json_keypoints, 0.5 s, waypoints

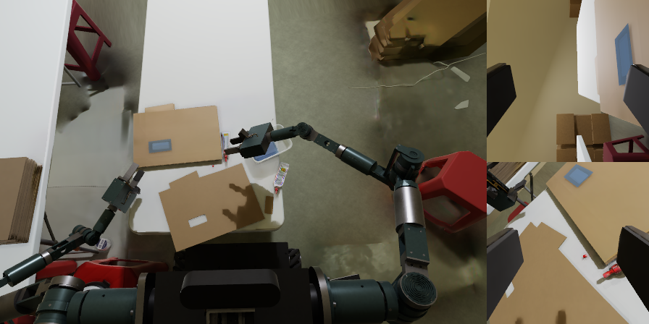R 527 6 150, 1 86 -50, 79 -32 -52, 61. L 452 361 120, 88 -47 -5, -4 3 -100, 70. Camera 61 -16 1291, 33 -2 -94, -3 -100 1
{"right": {"points": [525.3, -98.0, 210.7, 495.0, 18.3, 171.1, 559.1, -7.2, 129.3]}, "left": {"points": [345.6, 416.8, 125.5, 450.0, 362.2, 75.2, 453.2, 359.5, 165.0]}}

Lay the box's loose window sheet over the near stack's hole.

{"right": {"points": [529.0, -95.1, 230.3, 492.7, 17.4, 184.8, 560.6, -5.6, 146.4]}, "left": {"points": [343.5, 432.9, 145.4, 450.0, 377.3, 100.6, 449.5, 376.7, 190.7]}}
